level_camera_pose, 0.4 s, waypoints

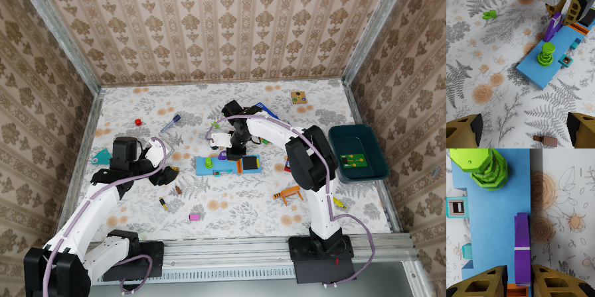R 4 882 475, -31 95 -2, -3 1 100, 19. L -199 790 395, 54 67 51, 69 0 -73, 67. Camera 939, -2 87 49, 100 2 0
R501720369469595498497501600019 L450698349554567551569500427067

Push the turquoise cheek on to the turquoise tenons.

R503715369468595499496499600019 L450698349554567551568500427066
